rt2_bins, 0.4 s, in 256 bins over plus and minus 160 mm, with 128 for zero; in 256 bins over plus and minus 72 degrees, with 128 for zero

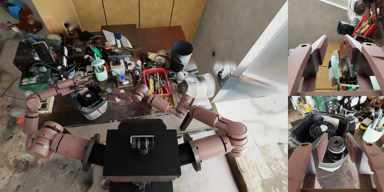R 421 279 277, 41 76 -51, 88 -47 1, 32. L 439 325 423, 53 -84 -14, -30 -3 -96, 30. Camera -200 3 1294, 51 -2 -86, 0 -100 2

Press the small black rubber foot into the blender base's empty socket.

0 128 127 125 128 128 128 255 128 128 128 128 128 128 160
